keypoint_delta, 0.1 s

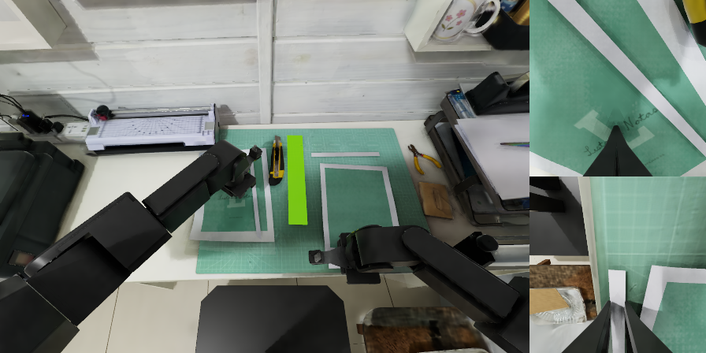R 193 598 91, -1 100 -1, -1 1 100, 13. L -83 596 280, -1 100 -3, 79 -1 -61, 0. Base. Camera 612, 0 87 49, 100 1 0

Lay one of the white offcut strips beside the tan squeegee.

R503494498506498497507500487 L500503496500501499500501499 B500500500
